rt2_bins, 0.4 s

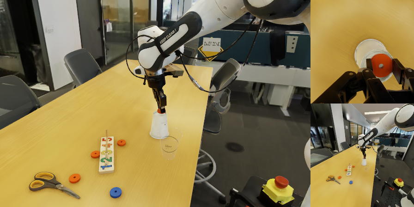R 613 -178 135, -13 -17 -98, -84 54 1, 36. Camera 90 485 555, 58 -69 -43, -75 -66 3

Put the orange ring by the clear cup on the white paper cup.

0 128 127 128 128 128 128 255
